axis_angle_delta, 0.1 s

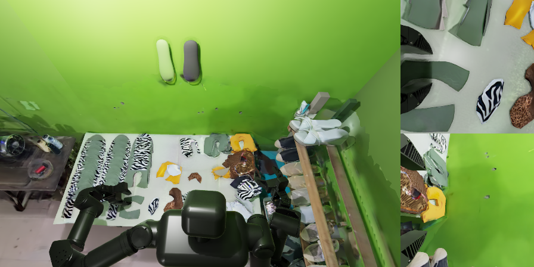R 370 -328 233, 93 26 -26, 27 -96 -1, 94. L 231 446 12, 7 -42 -90, -97 -23 3, 50. Camera -91 15 1328, 52 1 -85, 3 -100 1

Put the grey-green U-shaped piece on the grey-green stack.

left position: -0.2 0.0 -0.4; rotation: 0.53 -0.85 -0.06 0.6; gripper: 4.9
